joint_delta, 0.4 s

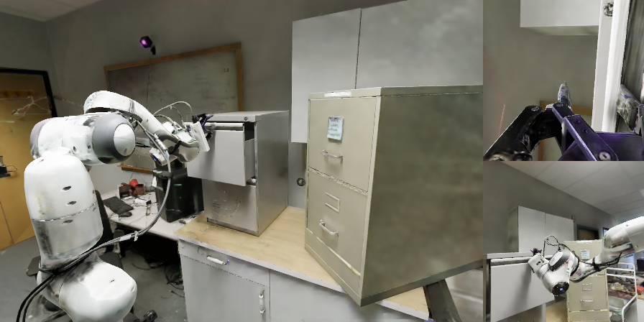R joints 6 -1 16 -110 -143 131 55, 712 189 661, 92 -12 36, 36 0 -93, 56. Camera -180 -548 744, 81 53 -24, 54 -84 -4

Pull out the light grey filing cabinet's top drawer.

R507428507418509451523499
